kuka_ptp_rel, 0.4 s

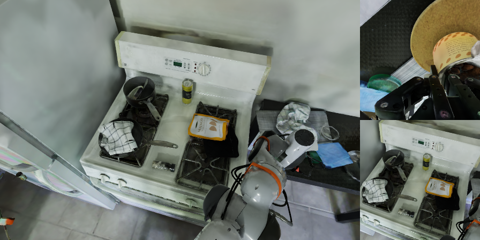R joints -26 66 -12 -58 13 147 -1, 730 -481 -90, 32 -25 -92, 61 79 0, 7. Camera 179 -9 891, 53 11 -84, 21 -98 0

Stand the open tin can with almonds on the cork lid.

PTP_REL {A1 0.18, A2 0.18, A3 -0.26, A4 0.32, A5 -0.34, A6 -0.22, A7 0.44}
GRIP(32.5)
